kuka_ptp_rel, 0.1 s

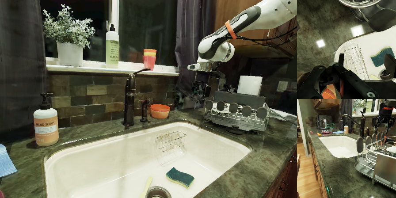R joints -22 22 15 -101 -2 124 -82, 647 -87 125, 3 5 -100, -96 27 -1, 70. Camera 129 602 280, 82 -55 -19, -54 -84 7

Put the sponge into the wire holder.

PTP_REL {A1 0.74, A2 -0.04, A3 0.72, A4 -2.21, A5 -2.12, A6 1.45, A7 -3.19}
GRIP(70.2)
